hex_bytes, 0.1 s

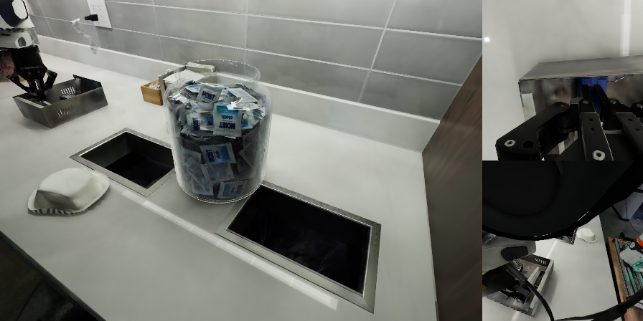R -673 345 767, -9 99 -8, 56 12 82, 9. Camera 395, 2 61 79, 100 -3 0

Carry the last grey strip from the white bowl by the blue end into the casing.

800800800800800800FFF
